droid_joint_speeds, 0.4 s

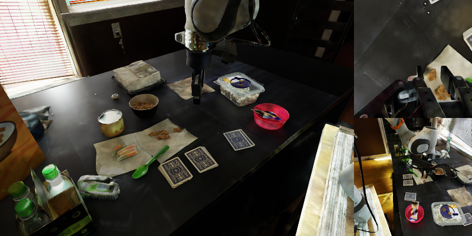R joints 0 9 -1 -138 2 146 -27, 496 -8 129, -1 2 -100, -41 91 3, 30. Camera 209 495 486, 48 -64 -60, -82 -58 -3

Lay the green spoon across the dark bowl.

[0.15, 0.15, 0.29, 0.21, -0.09, -0.08, -0.74, 0.67]
